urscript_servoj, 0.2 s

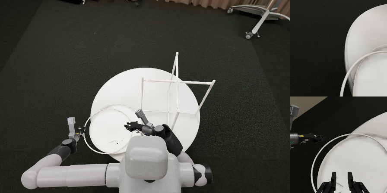R joints 6 11 -36 -117 37 55 3, 345 148 254, 35 83 -43, 75 -52 -40, 21. L joints -77 92 129 -96 -91 -10 6, 383 519 101, 73 5 -68, 8 -100 1, 22. Camera -93 19 1376, 51 0 -86, 0 -100 0
servoj([0.1001, 0.1869, -0.6307, -2.0492, 0.6539, 0.9678, 0.0441]) # right
rq_move(181) # right
servoj([-1.3367, 1.6102, 2.2498, -1.6729, -1.5912, -0.1823, 0.1028]) # left
rq_move(174) # left

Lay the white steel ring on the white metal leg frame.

servoj([0.2497, -0.0124, -0.6786, -1.8640, 0.6837, 1.0590, -0.1345]) # right
rq_move(182) # right
servoj([-1.3352, 1.6113, 2.2513, -1.6751, -1.5920, -0.1819, 0.1016]) # left
rq_move(168) # left
